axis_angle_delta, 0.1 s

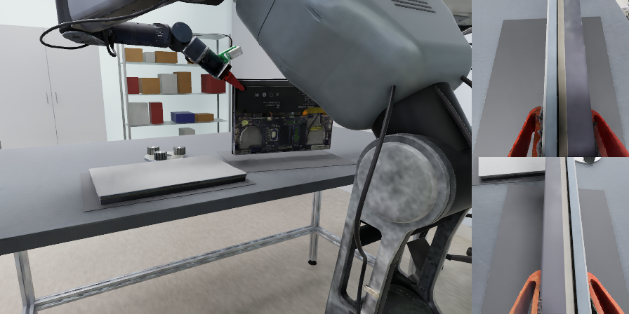R 278 -361 251, 22 79 -56, 97 -23 6, 22. L 355 -45 242, -16 -77 -61, -97 24 -6, 22. Camera -509 451 254, 85 -48 -23, -49 -87 0

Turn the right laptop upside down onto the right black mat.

right position: -1.0 -0.1 0.8; rotation: 0.59 0.71 -0.39 2.2; gripper: 0.9
left position: -1.0 0.4 1.1; rotation: -0.18 0.91 0.37 1.7; gripper: 0.7
